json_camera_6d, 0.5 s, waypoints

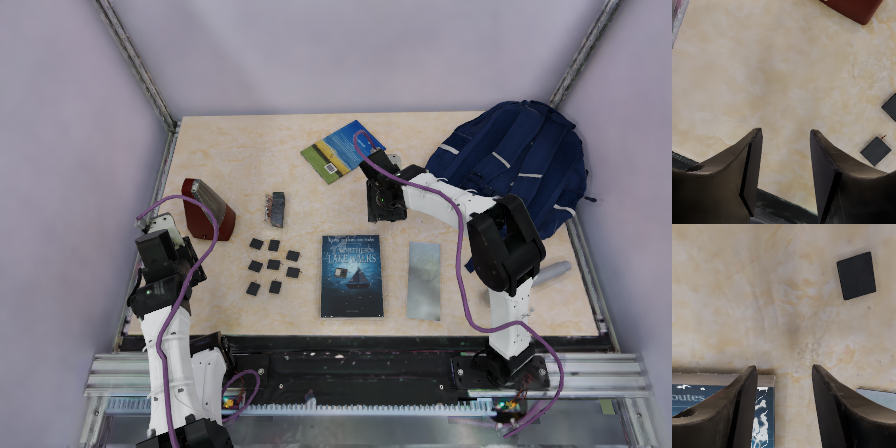R 123 -18 1054, -1 7 100, 100 -4 1, 39. L -334 107 917, -26 -18 95, 91 -37 18, 36. Camera 970, -3 -49 -87
{"right": {"position": [0.123, -0.018, 1.054], "rotation": [-0.042, -0.997, 0.066, 0.999, -0.041, 0.011], "gripper": 0.039}, "left": {"position": [-0.334, 0.107, 0.917], "rotation": [-0.320, -0.910, -0.264, 0.911, -0.372, 0.178], "gripper": 0.036}}

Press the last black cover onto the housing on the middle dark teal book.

{"right": {"position": [0.174, -0.067, 1.104], "rotation": [-0.322, -0.922, 0.213, 0.945, -0.300, 0.132], "gripper": 0.039}, "left": {"position": [-0.334, 0.107, 0.917], "rotation": [-0.320, -0.910, -0.264, 0.911, -0.372, 0.178], "gripper": 0.036}}
